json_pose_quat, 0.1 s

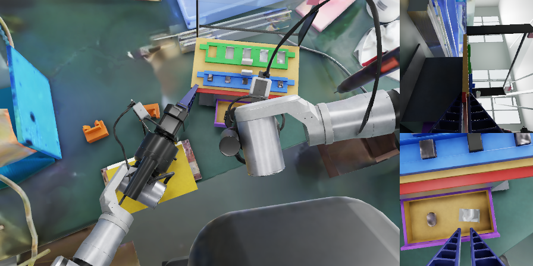R 369 -127 86, 42 -16 -89, -36 -93 -1, 13. L 468 -1 106, 82 -57 0, 0 0 100, 8. Camera 152 36 919, 24 -4 -97, -15 -99 0
{"right": {"position": [0.369, -0.127, 0.086], "rotation": [0.039, 0.956, -0.182, 0.226], "gripper": 0.013}, "left": {"position": [0.468, -0.001, 0.106], "rotation": [0.627, 0.626, 0.330, 0.325], "gripper": 0.008}}

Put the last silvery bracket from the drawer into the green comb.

{"right": {"position": [0.367, -0.136, 0.084], "rotation": [0.040, 0.956, -0.192, 0.217], "gripper": 0.012}, "left": {"gripper": 0.000}}
